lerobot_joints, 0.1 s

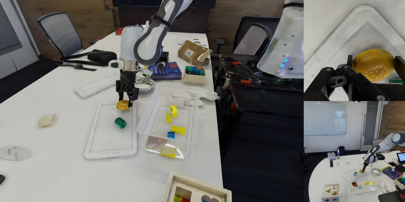R joints 5 65 12 -88 7 160 -57, 671 220 43, 9 26 -96, -86 51 5, 68. Camera 415 783 510, 17 -78 -60, -98 -21 0
{"j1.pos": 4.6, "j2.pos": 64.8, "j3.pos": 12.4, "j4.pos": -87.6, "j5.pos": 6.5, "j6.pos": 160.1, "j7.pos": -57.1, "grip.pos": 77}

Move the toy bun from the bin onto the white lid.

{"j1.pos": 5.4, "j2.pos": 70.5, "j3.pos": 13.2, "j4.pos": -79.6, "j5.pos": 5.8, "j6.pos": 157.8, "j7.pos": -58.4, "grip.pos": 32}
